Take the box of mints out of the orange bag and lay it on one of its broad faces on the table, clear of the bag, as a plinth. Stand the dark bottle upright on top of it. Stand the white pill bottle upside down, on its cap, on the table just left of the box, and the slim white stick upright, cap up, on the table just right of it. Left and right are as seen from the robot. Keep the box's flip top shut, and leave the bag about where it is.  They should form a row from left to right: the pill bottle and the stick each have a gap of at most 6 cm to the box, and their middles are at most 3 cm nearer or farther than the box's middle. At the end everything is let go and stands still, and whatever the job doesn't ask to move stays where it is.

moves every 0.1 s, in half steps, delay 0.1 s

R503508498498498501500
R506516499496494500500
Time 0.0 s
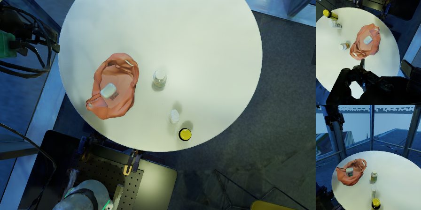C582 R424637304518598490402518498088e421561191

R514538496490486504500
R523556495484478505500
R532574494480472505500
R538586497478468507500
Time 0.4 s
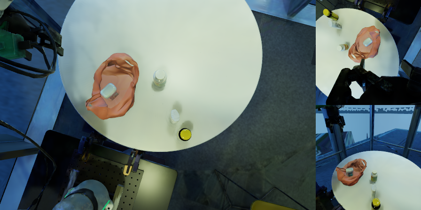C582 R426643302517597485402516489088e422561194

R535574499482472504500
R538574500482472502500
R540576501481470500500
R536564501484472501500
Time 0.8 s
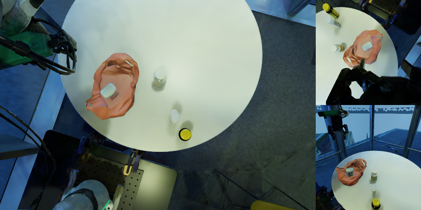C582 R430655301517596476404511475088e424562200

R539570499483472499500
R542576500481470500500
R539566499483472499500
R540572501482472497500
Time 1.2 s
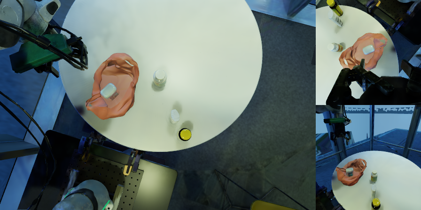C582 R434666299521593469408508462088e425563207

R543576501482470497500
R539566502483474496500
R538570500483474496500
R538566500483474496500
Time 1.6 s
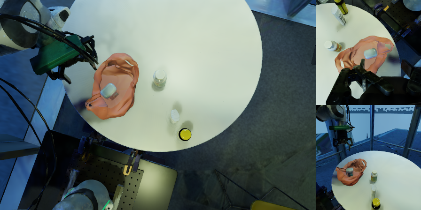C582 R439678298527588462414504449088e427565215

R536562501485474495500
R528546504489480497500
R525538506491482496500
R520530506493484497500
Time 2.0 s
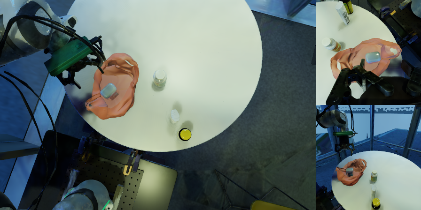C582 R442685297531585458418501442088e428567221

R519526507493484497500
R517524508495486496500
R514522508496488498500
R512518509498490497500
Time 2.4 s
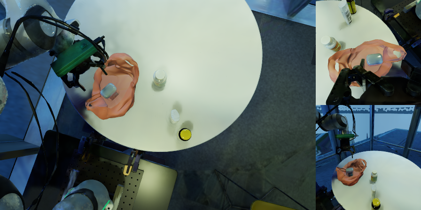C582 R444689296534583457422500438088e428569224

R512516509498490497500
R512516509498490497500
R512516509496490498500
R511510510499490498500
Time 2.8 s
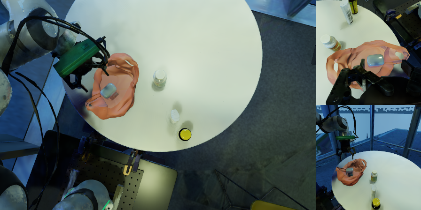C582 R445692296537582456423500436088e429569226

R509506511500492500500
R507502512502494499500
R507498512
R507498512
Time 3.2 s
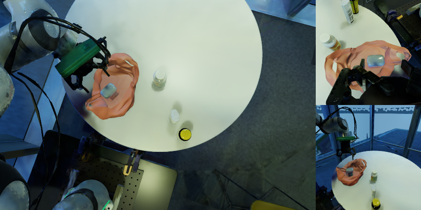C582 R446692296537582456424499435088e429570226

R507498512
R505498508
R504498507
R502498503
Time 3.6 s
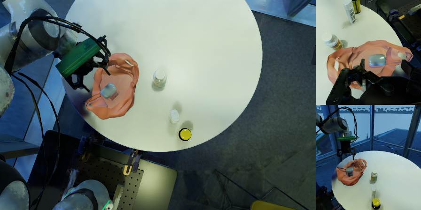C582 R446692297538582457425500434088e429570226

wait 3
R502506499
R503512498500498500500
R509528492500496500500
R514546484498494501500
R519566477498492501500
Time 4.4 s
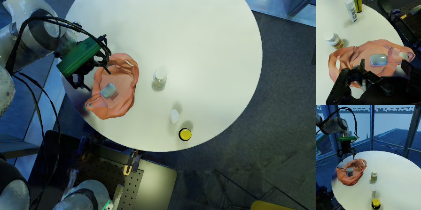C582 R447695297539582458427501432088e429570228

R522580470498492501500
R519588470498492501500
R515588472
R510582478
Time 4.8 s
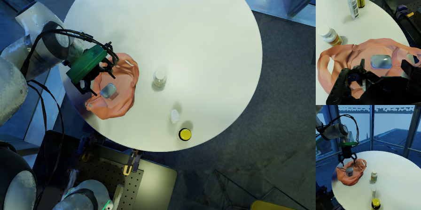C582 R450707295541582460431499428088e430573232

R507576484
R503568489
R502560492
R500548493503504498500
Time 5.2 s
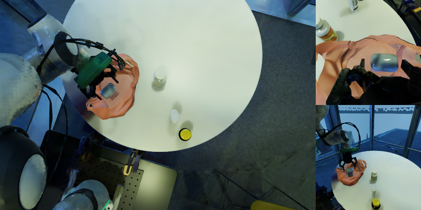C582 R450715294541582459431498427088e431575236

R500538493502504496500
R499526494502506496500
R499518494502506496500
R500512496503506498500
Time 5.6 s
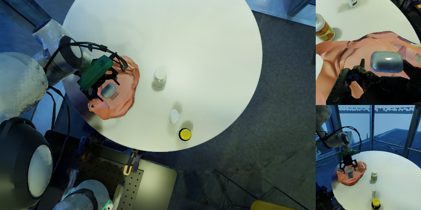C582 R450720293541582459432498427088e432577238

R501508497503506498500
R501508497503506498500
R500506496503506498500
R500506496502506496460
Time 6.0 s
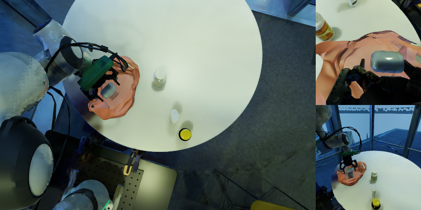C582 R451720293541582460431498427088e432578239

R500506496502504496460
R500506496502502499460
R498504497502500499468
R498500497500500500478
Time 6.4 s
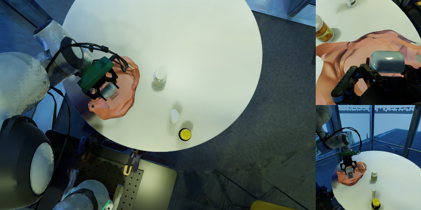C582 R451721293541582460430500429062e432578239

R498500497500500500482
R498500497500500500482
R498500497500500500482
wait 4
R500494496
R500486496
R500464496
R499442498
R499404498
R501370497
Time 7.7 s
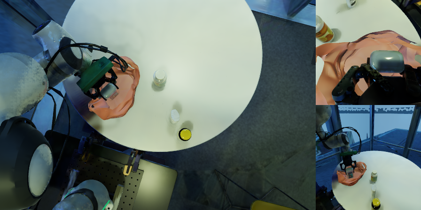C582 R451716294542582461430502429062e431575235

R499342491
R500328488
R498338485496500505490
R498354485494500506490
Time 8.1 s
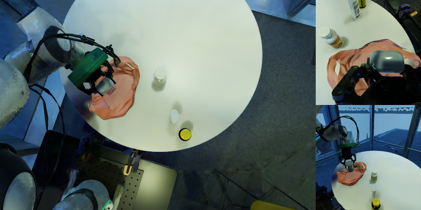C582 R451699295543582462430504429062e429570227

R498388485494500506490
R496416486494500506490
R495446489493500507490
R496464490493500507490
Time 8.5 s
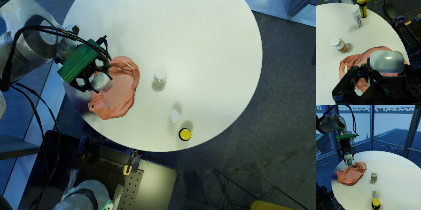C582 R451686294544582463430505429062e428566219

R496474490493500507490
R495476492493500507490
R495476492493500507490
R495476492493500507490
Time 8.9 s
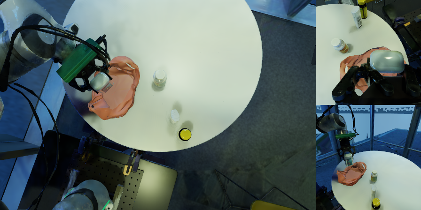C582 R451686293543582461430503428062e427566218

R498478497494502506490
R498482501
R499488503
R499496503
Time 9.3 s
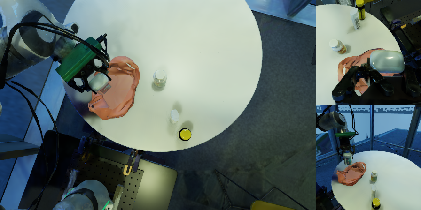C582 R451683293541582460430500429062e428566217

hold
R498504501
R498504501
R500504500
R500504500
R500504500
R500504500
R500504500
R500504500
R500504500
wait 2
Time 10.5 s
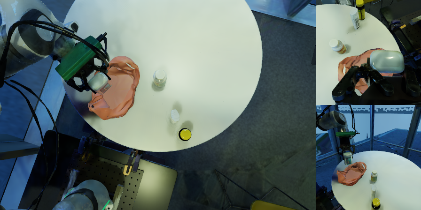C582 R450683293541582459430499429062e428566217

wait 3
R505498511504498502490
R508496521508498505490
R521490546516494514490
R532486567523490521490
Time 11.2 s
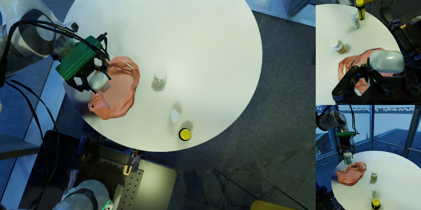C582 R451683296539584462430500428062e429566217

R543484584528486530490
R549480590530484533490
R542480580526486531490
R540482579525484529490
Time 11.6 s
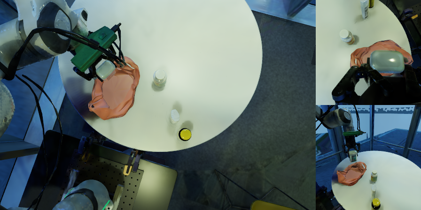C582 R457682306528592473433499426062e431566217

R536486584528482530490
R531492580526484526490
R536500584525484529490
R540506591526484531490
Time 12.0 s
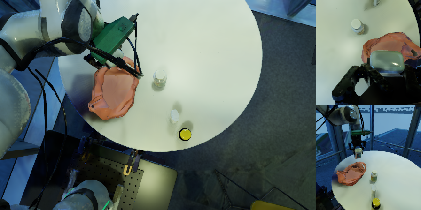C582 R462680316516598486437499422062e434566218

R538510587522484528490
R543516591522484528490
R544520597523482530490
R540520591524484527490
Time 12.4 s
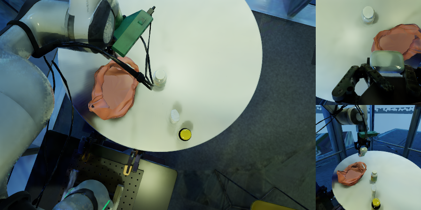C582 R467681327501600497442498419062e438568222

R542526594525484529490
R543532596526484531490
R536530588522484528490
R537538590522484528490
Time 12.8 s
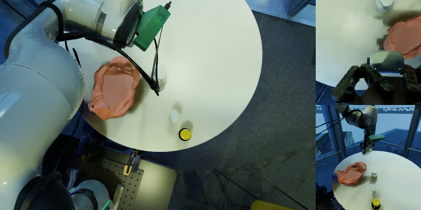C582 R473685339483598507447497415062e447574230

R536546593523484530490
R532544586522486528490
R535554582523486530490
R532562579523484533490
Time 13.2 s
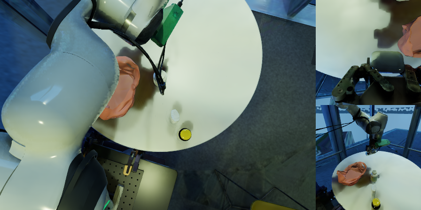C582 R477692348468593515452498412062e456582237

R527558570521484530490
R524566565520484532490
R522572562520484537490
R518566555518486533490
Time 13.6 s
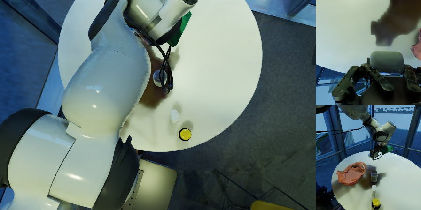C582 R480700355455587520457498410062e465593242

R516574549519486535490
R514580545520486537490
R511572540518486533490
R510574536517488532490
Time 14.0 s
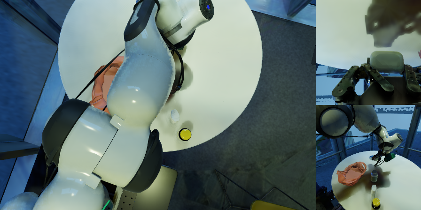C582 R482713359438575523462497407062e476609246

R508570532517488527490
R505562530515490524490
R504544526513492518490
R502536522510494513490
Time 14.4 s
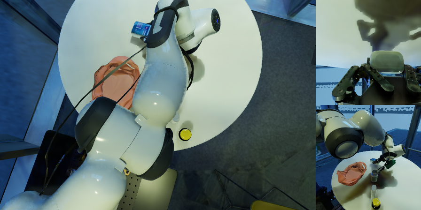C582 R483722361429566524466497406062e481623249

R501530521510494508490
R501526516509494506490
R498524513509494506490
R499524510505496504490
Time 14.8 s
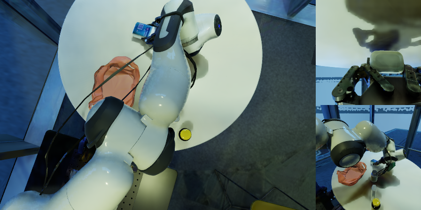C582 R483725362427564524467498406062e482629250

R498524508504496502490
R497522507506496501490
R495520508504496500490
R494518506504496500490
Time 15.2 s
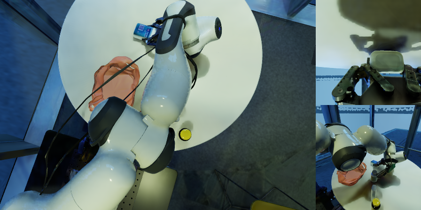C582 R483728362426562525467498406062e482633250

R495514508
R495512508503496498490
R495510508503496498490
R494508506503494498490
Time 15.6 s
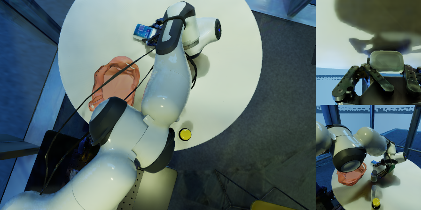C582 R483729362426562525466498406062e482634250

R494508506503494498490
R493508504503494498490
R495510503
R497508502
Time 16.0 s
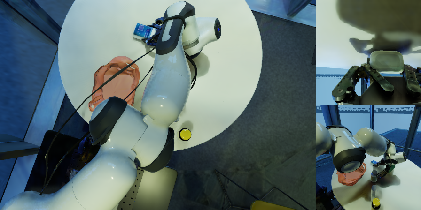C582 R483729363425562525468500405062e482635251

R500508500
R502508496
R502508496
R504508495
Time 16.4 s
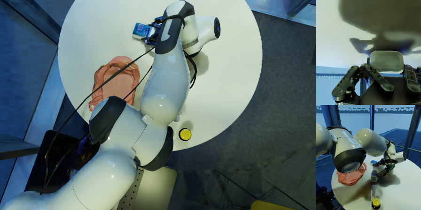C582 R482729364425561525469500405062e481636251

R504508495
R504508495499500498526
R504508495499500498526
R504508495499500498526
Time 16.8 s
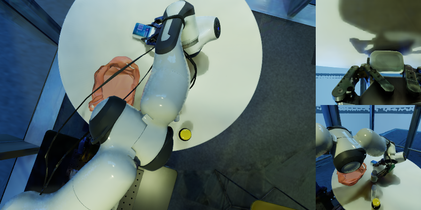C582 R483730363425562524469500405075e481636251

R502504499499500498517
R501496502499500498508
R500492504
R500492504
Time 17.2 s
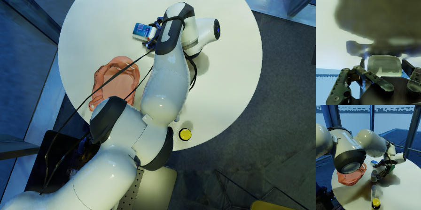C582 R483731363426562524469500405088e481636251

R499494503
R498496501
R499496498
R499496498
R499496498
R499488498
R499478498
R500452493
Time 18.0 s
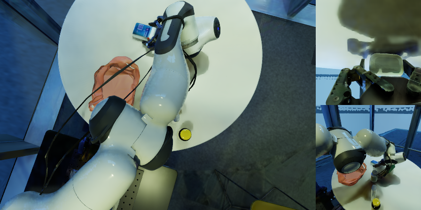C582 R483730364426563524469500405088e481635251

R502428487
R505404466499500503500
R509388443
R519390406498500508500
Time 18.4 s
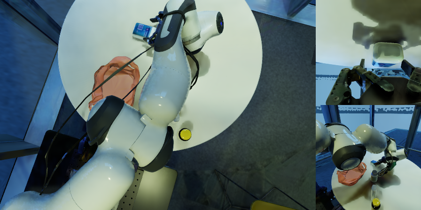C582 R486718363427564525469502405088e483627248

R526396378499500510500
R525420369499500510500
R519438371502500511500
R509452379504498510500
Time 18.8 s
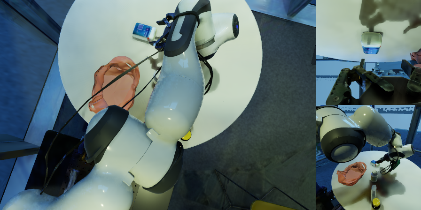C582 R494708349426563525468499405088e486615241

R494468414504498510500
R492472418505498508500
R496472418505498508500
R504470408507498507500
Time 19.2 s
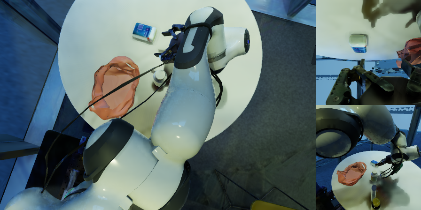C582 R497705336425562524468498405088e488607232

R501472426507500507500
R507472420507500507500
R507474416507500507500
R507476413507498507500
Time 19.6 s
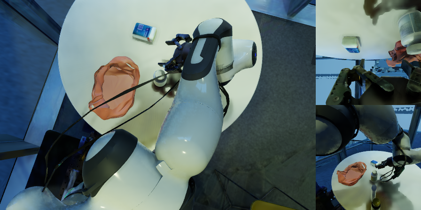C582 R501704327424561524468498405088e489603227

R503478425506500506500
R503480432506500506500
R499482442506500506500
R496482448508498505500
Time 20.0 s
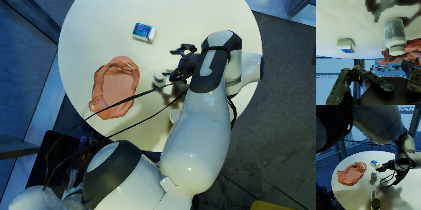C582 R504703318424560525468498405088e490600223

R495484454507498503500
R494484459507498503500
R491484463507498503500
R489486467505498504500
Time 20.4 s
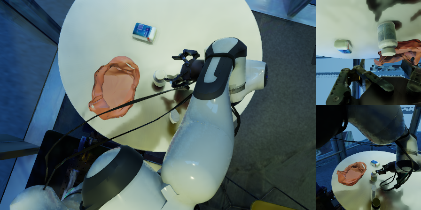C582 R506702313423559525468498405088e490598221

R490486469505498504500
R492486468507498503500
R493488469507498503500
R490488473507498503500
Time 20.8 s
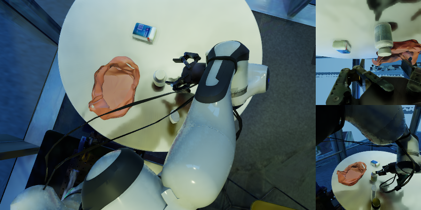C582 R507702311423559525468498405088e490598220

R487488480507498503500
R485486483507498503500
R484486486507498503500
R484486486507498503500
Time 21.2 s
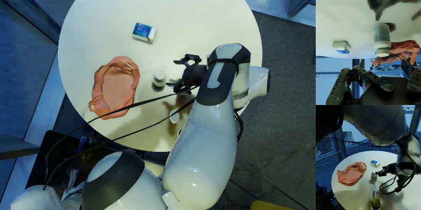C582 R507702310423559525468498405088e490597219

R485486488505498504500
R486488490
R491490494
R496494498
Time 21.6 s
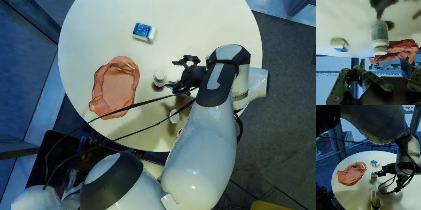C582 R505701308422557525469499405088e489596218

hold
hold
hold
hold
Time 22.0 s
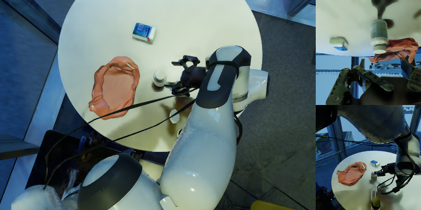C582 R505700308422557525469500405088e489595218

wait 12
R496504505
R488506507
R474514511
R462522514
R455538514
R454552517
